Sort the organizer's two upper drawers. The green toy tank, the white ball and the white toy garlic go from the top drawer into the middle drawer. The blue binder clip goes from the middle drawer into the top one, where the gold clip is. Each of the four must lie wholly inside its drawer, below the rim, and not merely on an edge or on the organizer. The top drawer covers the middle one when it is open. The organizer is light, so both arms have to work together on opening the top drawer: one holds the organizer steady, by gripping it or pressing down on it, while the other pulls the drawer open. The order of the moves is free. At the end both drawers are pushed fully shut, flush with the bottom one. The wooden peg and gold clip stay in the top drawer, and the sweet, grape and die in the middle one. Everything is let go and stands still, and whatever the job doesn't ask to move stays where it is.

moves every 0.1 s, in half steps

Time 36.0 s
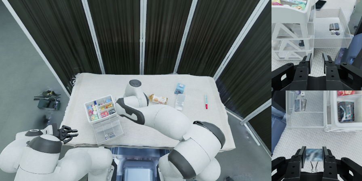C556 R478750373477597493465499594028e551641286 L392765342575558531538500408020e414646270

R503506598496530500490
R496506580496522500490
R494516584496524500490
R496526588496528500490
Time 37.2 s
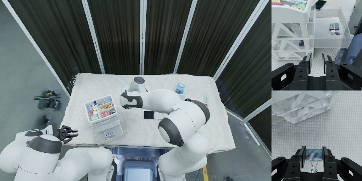C556 R481770398475597501502500600028e546645314 L392765342575558531538500408020e414646270

R492582502498514500490
R490588498498514498490
R490594498500516498490
R490588500500514500490
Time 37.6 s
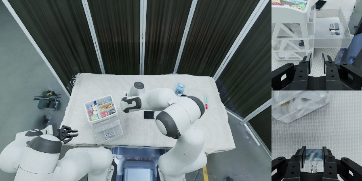C556 R481782398476597502509500600028e544648322 L392765342575558531538500408020e414646270

R492590500500512500490
R494586502500508500490
R494578504500506500490
R494554504
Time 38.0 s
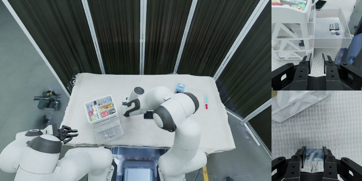C556 R481794397476597503513500599028e542653330 L392765342575558531538500408020e414646270

R492546504
R490538506
R490534506
R488534509
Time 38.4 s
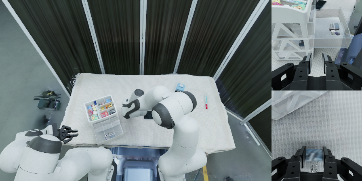C556 R482799397476597504514500599028e541655333 L392765342575558531538500408020e414646270

R488532509
R488530509
R489528511
R489528511
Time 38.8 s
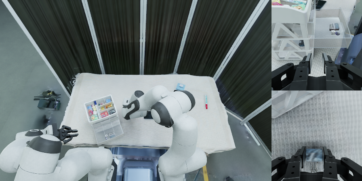C556 R482802396476597504514500599028e541657336 L392765342575558531538500408020e414646270

R489526511
R487522511
R487516511
R487512511
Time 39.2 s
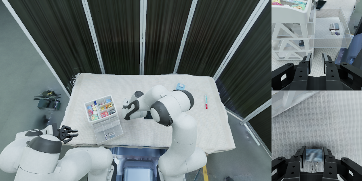C556 R482804396476597503514500599028e540658337 L392765342575558531538500408020e414646270

R489508511
R489508511
R490508508
R492508506
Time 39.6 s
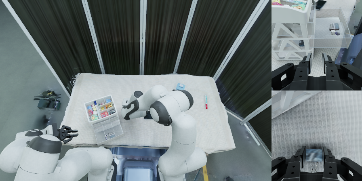C556 R481805398476597504514500599028e540659338 L392765342575558531538500408020e414646270

R496506504
hold
hold
hold
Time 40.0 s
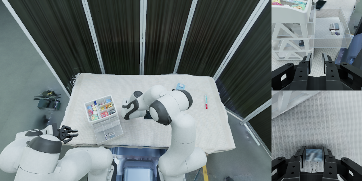C556 R480806398476597504514500599028e539660339 L392765342575558531538500408020e414646270

R502498498
R502498498
R502498498
R502498498
R502498498
R502498498
R502498498
R502498498500500500522
R502498498500500500522
R502498498500500500522
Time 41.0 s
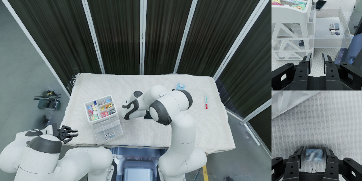C556 R480806398476597504514500599040e539660339 L392765342575558531538500408020e414646270

R502498498500500500516
R502498498
R502498498
R502498498
R502498498
R502498498
R502498498
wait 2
R502474498
R502450500
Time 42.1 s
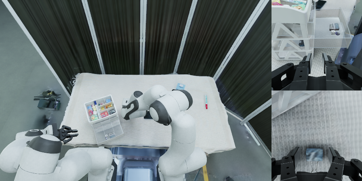C556 R480806398476597504514500599050e539660339 L392765342575558531538500408020e414646270

R502422498498504498500
R502402496498506498500
R504396492496508496500
R504394490498512496500
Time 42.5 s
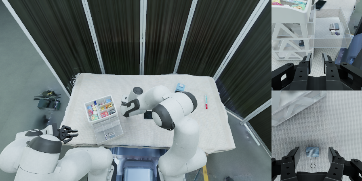C556 R480793399476597505518499598050e542653330 L392765342575558531538500408020e414646270

R505396488496516494500
R505402488496518494500
R503404488496518494500
R501402488496520494500
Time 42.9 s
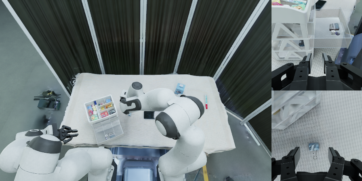C556 R480778399479598506527500596050e544647319 L392765342575558531538500408020e414646270

R502406490496520494500
R498402492498520492500
R494400494498522492500
R490414496496518494500
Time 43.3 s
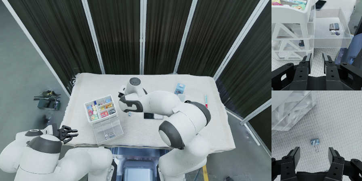C556 R481766398483598508537499593050e546644310 L392765342575558531538500408020e414646270

R474416501496522494480
R462418504494524494480
R454420506494526494481
R436426509494528494495
